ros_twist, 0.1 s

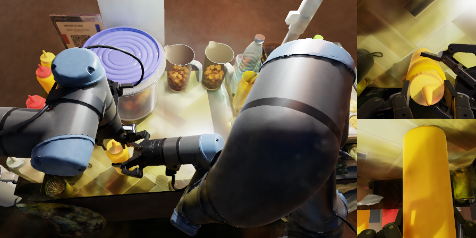R 335 137 107, 16 88 -45, -98 17 0, 59. L 336 133 183, 0 1 -100, 3 -100 -1, 45. Camera 75 3 766, 50 -8 -86, -7 -100 5

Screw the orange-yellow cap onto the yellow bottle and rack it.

right_twist: {linear: {x: 0.000, y: 0.000, z: 0.000}, angular: {x: 0.00, y: 0.00, z: 0.00}}
right_gripper: {position: 0.018}
left_twist: {linear: {x: 0.000, y: -0.001, z: -0.007}, angular: {x: 0.00, y: 0.00, z: -0.96}}
left_gripper: {position: 0.005}
